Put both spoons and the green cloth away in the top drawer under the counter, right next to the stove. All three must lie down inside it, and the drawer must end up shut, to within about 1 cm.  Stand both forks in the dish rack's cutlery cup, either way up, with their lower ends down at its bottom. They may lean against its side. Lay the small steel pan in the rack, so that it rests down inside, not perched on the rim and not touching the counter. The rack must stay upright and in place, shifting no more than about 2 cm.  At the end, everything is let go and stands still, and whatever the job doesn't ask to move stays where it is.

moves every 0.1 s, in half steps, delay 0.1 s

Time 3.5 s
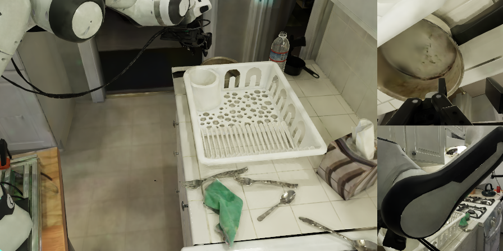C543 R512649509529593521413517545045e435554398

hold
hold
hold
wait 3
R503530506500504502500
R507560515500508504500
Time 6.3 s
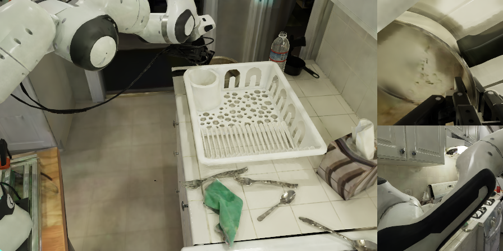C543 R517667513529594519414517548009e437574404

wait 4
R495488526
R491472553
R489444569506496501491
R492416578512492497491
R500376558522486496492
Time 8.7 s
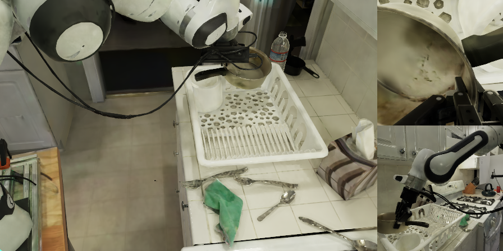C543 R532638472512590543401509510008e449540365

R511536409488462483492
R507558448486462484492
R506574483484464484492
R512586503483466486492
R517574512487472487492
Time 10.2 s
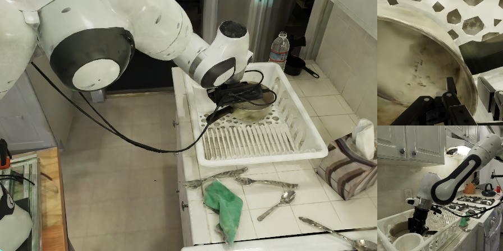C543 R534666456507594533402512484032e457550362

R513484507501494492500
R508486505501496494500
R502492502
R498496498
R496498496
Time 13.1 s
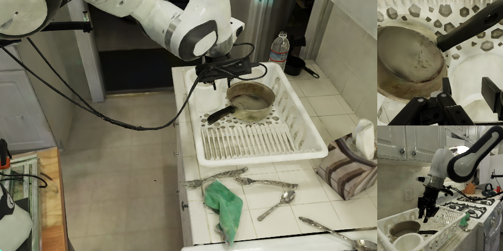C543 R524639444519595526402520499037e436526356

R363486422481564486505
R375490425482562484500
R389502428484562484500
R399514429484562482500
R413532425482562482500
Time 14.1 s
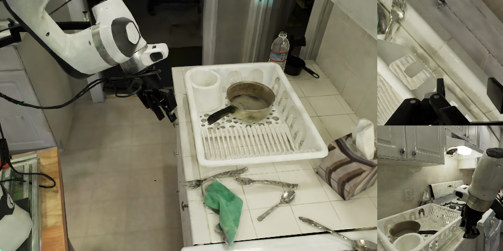C543 R485650414540589479435543562048e411513358

R493646429477568469500
R501662430477568469500
R512672437481560466500
R522678442486552462500
R542678446496528459500
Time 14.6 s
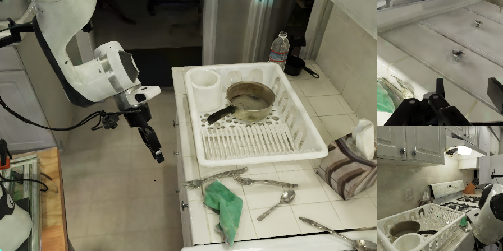C543 R480674396540578452474560576049e426523369

R558676448504508458500
R575650457505496468500
R584628468506494481500
R586600485505496488500
R583580496505496492500
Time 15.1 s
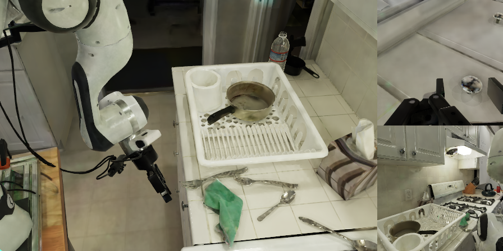C543 R488700381550570449491563577049e441541381

R568564507504496496500
R553556509
R537546516
R500500500500500500500
R500500500
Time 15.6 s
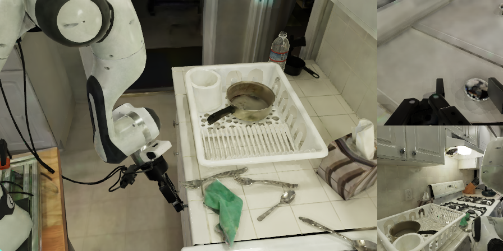C543 R495705378551570450492562578049e445547381

hold
hold
R504500504
R504500504
R505500507
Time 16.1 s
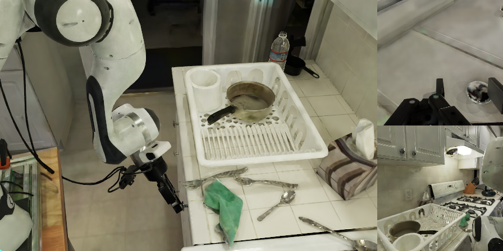C543 R494705378551570450492562578049e445547381

R505500507
R506506519
R507512529500498496500
R515518530
R520526524
R525534515
R528538505
R522536502
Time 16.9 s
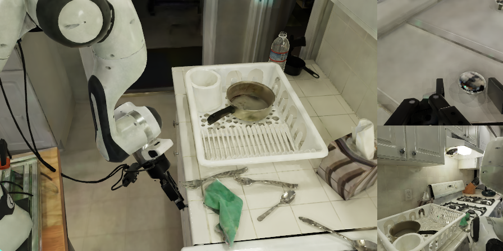C543 R497706381552570451492561579049e445548382

R516530500
R510526501
R508522501
R506520501
R506518501
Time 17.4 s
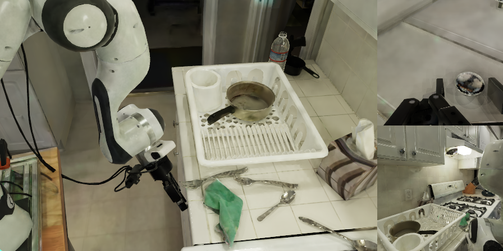C543 R498708381552570451493561579049e447550383

R506518501
R506514501
R504508500
hold
hold
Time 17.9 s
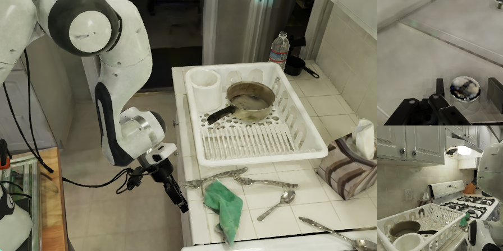C543 R499710381552569450493562578049e448553383

R500494500
R498494500
R498494500
R498494502
R498494502
R498494500
R498494500
R498494498
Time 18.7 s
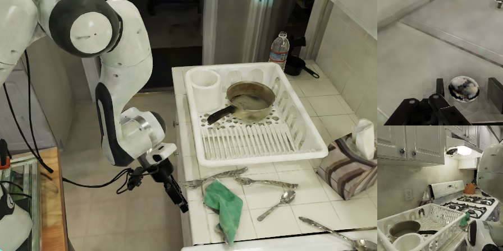C543 R499711381552569450493562578049e448553383

R498494498
R498494498
R498496498
R496496498
R496498498
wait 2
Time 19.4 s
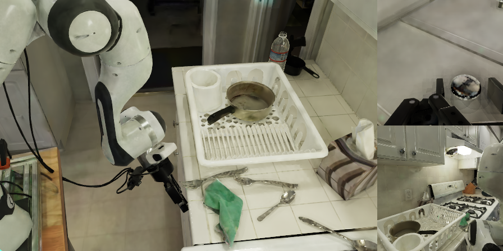C543 R499710381552569450492562578049e448553383

hold
hold
hold
R500500502502498500460
R500500500502498500460
R500502500502498500460
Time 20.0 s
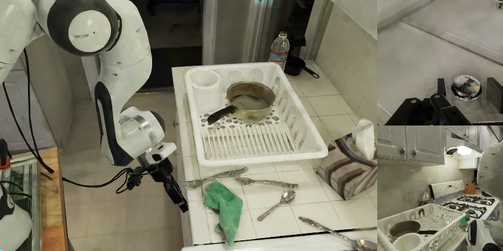C543 R499710381552569450492562578042e448552383

R498502500502500500464
R498502502502500500468
R498502502502500500468
R484502500502500500468
R472502499
R444502496500502502490
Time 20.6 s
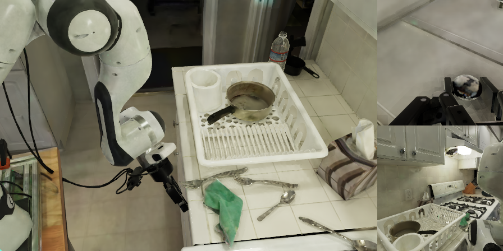C543 R499710381553569451492562578032e447552383

R418502492498504504490
R385502488495506506490
R359502486495508508490
R341502484493510509490
R333502483491512511490
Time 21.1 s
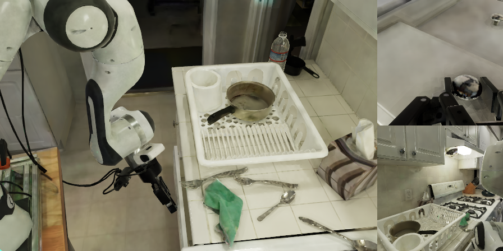C543 R487710379551570450491562578032e446550384

R333502483489512511490
R337502483489510509490
R347502484489510507490
R355500485491510507490
R383500488491508505490
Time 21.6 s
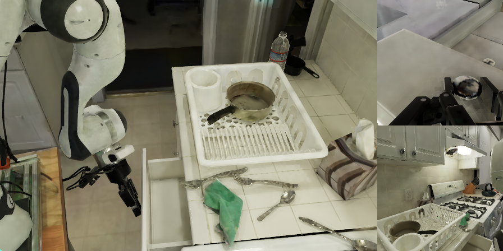C543 R461710376543571444491565576032e441548387

R406500490493506505490
R442500496494504501490
R468500499494504499490
R494500501494502499518
R512500503494502497518
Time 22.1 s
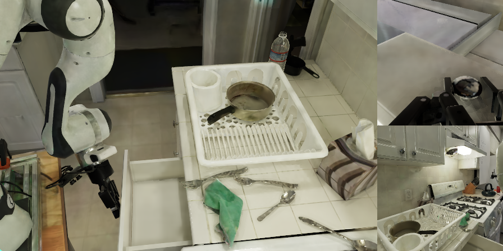C543 R448710375539572442491565575032e439548390

R514500503494502497518
R516500504494502497512
R516500504494502499500
R514500501494502499500
R512500501494502499500
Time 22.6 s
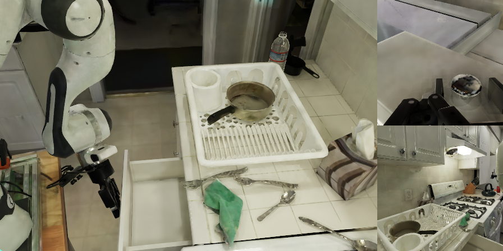C543 R448710375540572443491565575050e439548390

R512500499494504499500
R510500499494504497500
R510502501
R510502501
R510502501
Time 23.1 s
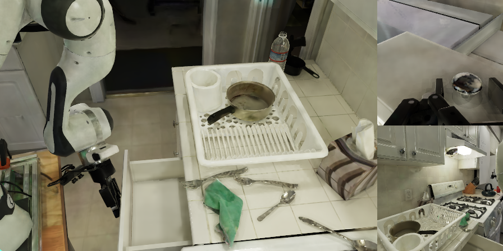C543 R449709375538571441492566574050e439548390

R508504501
R508504501
R504504500
R502504500
hold
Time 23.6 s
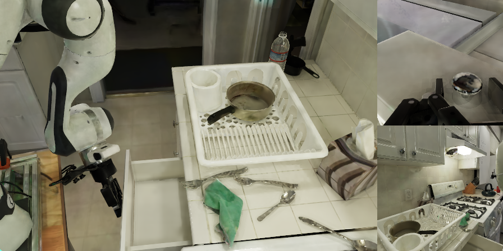C543 R450709375540569440492568573050e438549391

hold
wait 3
R484478520
R470456539
R465422551506504503500
R464390557512508503500
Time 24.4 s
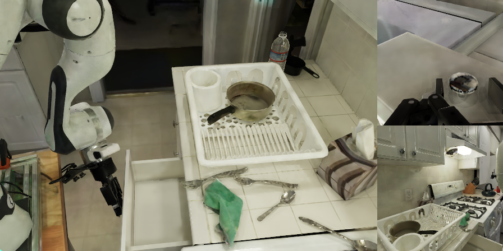C543 R449709378539570440494567574050e437547390

R489354531524520504500
R512330501536532506500
R533314469547544509508
R545306448557550510508
R561310432558556506512
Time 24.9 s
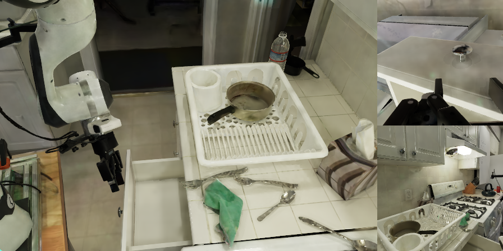C543 R449688385524580445508555583055e427528376

R576314423556558502505
R581340412554560504511
R582366404552560503507
R591392401548562505512
R599412400546564505506
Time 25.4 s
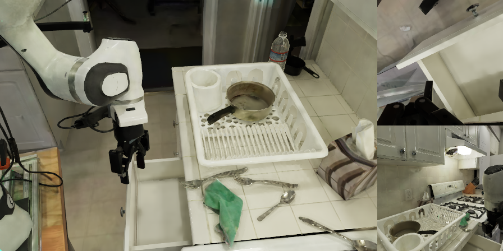C543 R467659372500595469543528586071e402509349

R618430410538566504510
R637442420532568503505
R657462442524568498507
R671482459519566496500
R677508480511562495500
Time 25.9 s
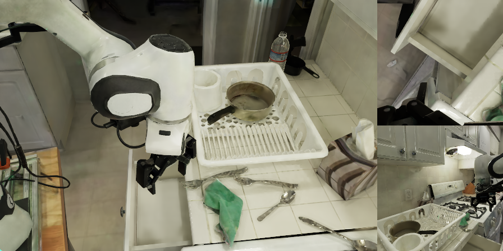C543 R491645356495600495577507563083e402509342

R678524494505560494500
R652534504501552494500
R628536507499542494500
R584528505498528496500
R550518503500518496500
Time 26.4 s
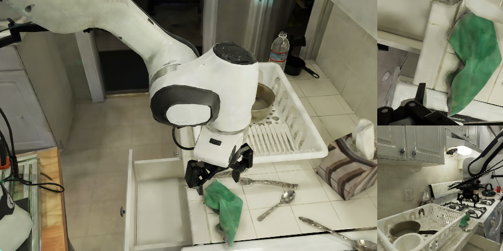C543 R519646354499600499593502537084e420515345

R524510500500512498500
R512504499502508498500
R506502499500506498500
R504502498500506498500
R502502498
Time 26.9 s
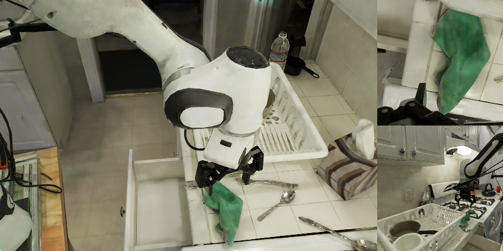C543 R523648355499600499595501533084e425517346

R502502498
hold
hold
hold
hold
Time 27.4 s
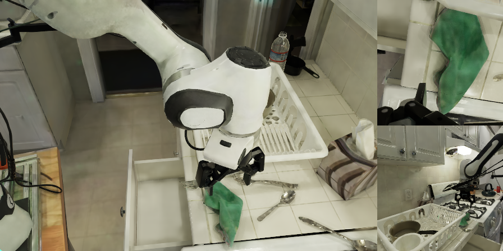C543 R523648355500600499595500531084e425517346

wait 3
R508526505
R515552508
R523588508
R527614509
R523620506
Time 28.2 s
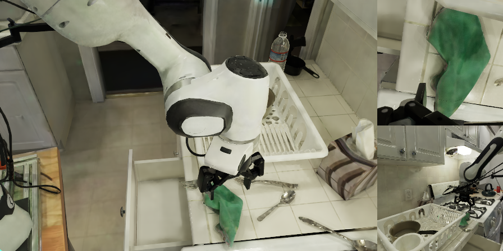C543 R524655355501600499595500531084e429519347

R519616506
R516592504
R514568503
R514538503
R514516503
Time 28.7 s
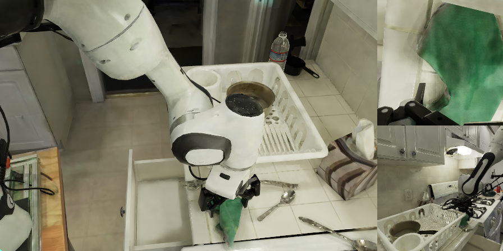C543 R525674355500600498595501530084e441528350

R512500503504498500460
R510494503504498500460
R508494503502498500460
R504496500502496500460
R500498502502496502460
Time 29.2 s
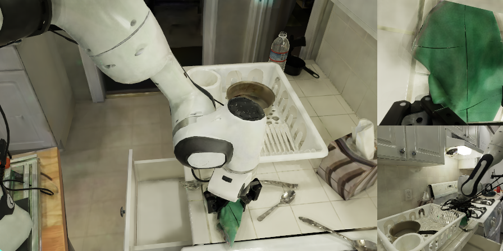C543 R527675356501600499596500530060e443529350

R496498500500496502460
R496498500500498502460
R496498500500500502460
R496498500
R496498500
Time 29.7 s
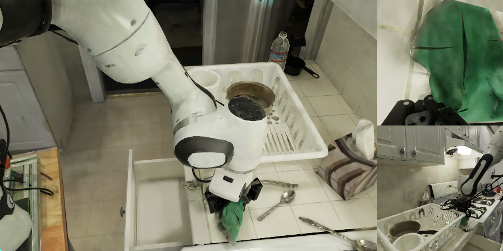C543 R527675356501600500595500531057e443529350

hold
hold
hold
hold
R497468492
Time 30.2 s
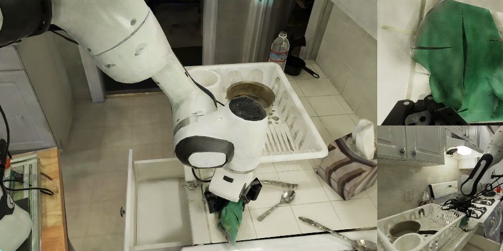C543 R527675356500600500595500531057e442529350

R494436483
R477408473
R457388465500504498490
R413404465500508498490
R373430469498512500490
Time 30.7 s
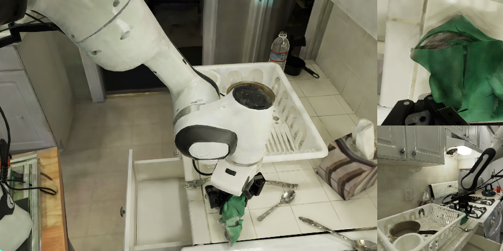C543 R526664353499600500596500529057e436524348

R328460476498516500490
R301478480498522500490
R295488495496524496490
R300490508497524492490
R333494545497520490490
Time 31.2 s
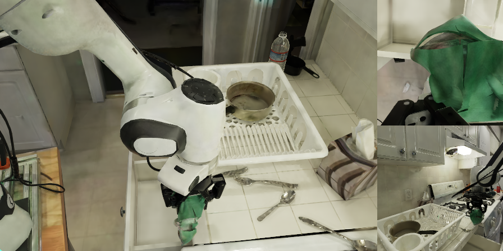C543 R499659349495600500598505520057e418514344

R362498576499518490490
R407506621499512488490
R440514653499508488490
R466528671499506490490
R480542677501506492490
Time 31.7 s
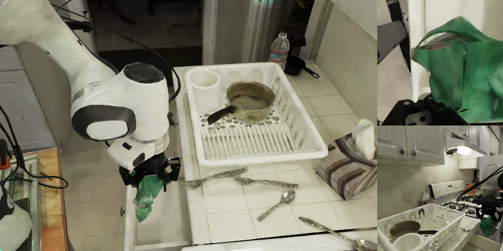C543 R477661366496600499599504513057e406510345

R494576656501506494490
R506606635501506494490
R517638592500504496490
R522660561
R525670535
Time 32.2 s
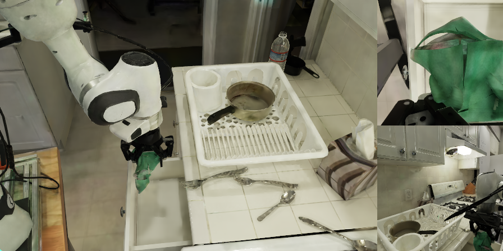C543 R473673391498600499599502512057e418516356

R526672519
R525666513
R523656512501504494490
R519640514501502494490
R517624514501502494490
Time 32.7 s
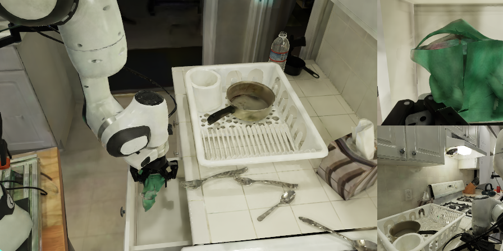C543 R475700393497600499599503511057e440534369

R515602514503502494490
R513586513503502492490
R513556511503502492490
R509536509501504494460
R509520507501504494523
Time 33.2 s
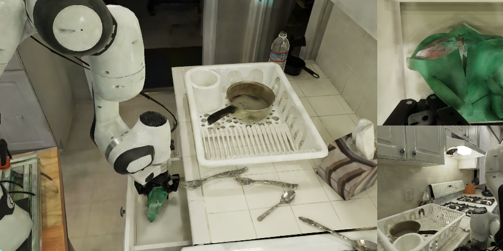C543 R476716394497600499599503512053e449548376

R509518507501504494523
R508518505501504494523
R506518505501504494516
R503512506501502494507
R501504506
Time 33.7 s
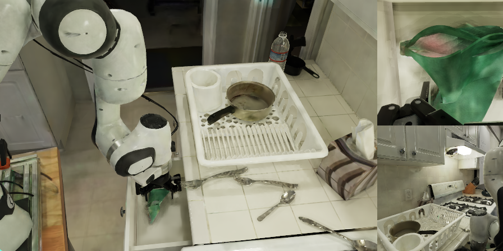C543 R477718394498600499599502511076e450550377

R500498504
R500492502
R500492498
R500492496
R498492498
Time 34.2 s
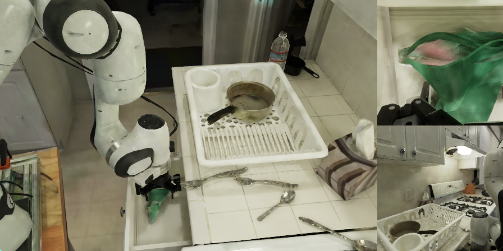C543 R477719395500600499599500510076e450551379

R498492498
R498492500
R498492500
R496494500
R496494498
R494496497
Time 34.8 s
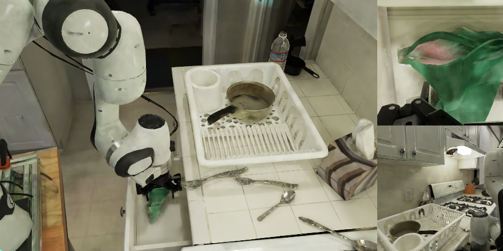C543 R478718395500600499599500510076e450551379

R494498497
R496498498
hold
hold
hold
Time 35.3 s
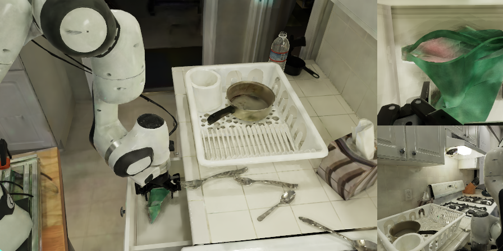C543 R477718395500600499599500511076e449550379

hold
hold
hold
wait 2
R496470502
R494438499
